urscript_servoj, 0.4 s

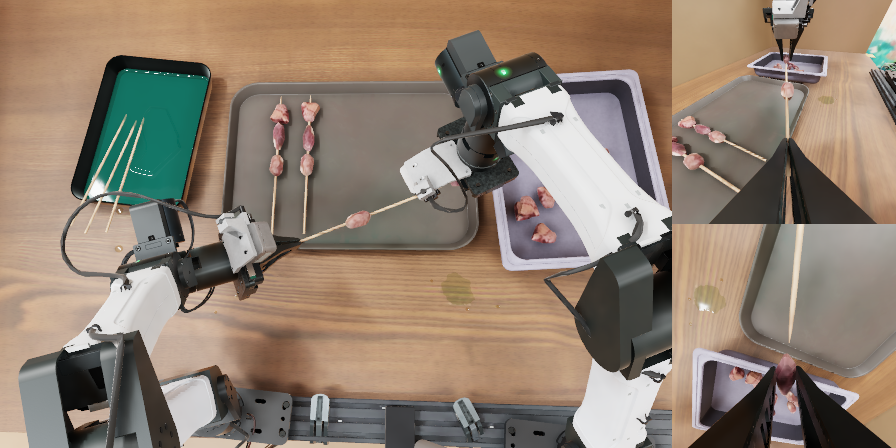R joints 27 118 102 -73 0 -95, 358 -66 117, 1 1 -100, 85 52 2, 21. L joints 21 78 22 -16 69 71, 236 171 102, 43 -84 -33, -89 -46 0, 3. Camera 32 53 880, 29 7 -95, 11 -99 -4
servoj([0.4781, 2.0650, 1.7781, -1.2704, 0.0082, -1.6512]) # right
rq_move(198) # right
servoj([0.3661, 1.3646, 0.3853, -0.2866, 1.2015, 1.2472]) # left
rq_move(248) # left

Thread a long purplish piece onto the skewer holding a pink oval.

servoj([0.4913, 2.0646, 1.7703, -1.2648, 0.0103, -1.6392]) # right
rq_move(227) # right
rq_move(255) # left
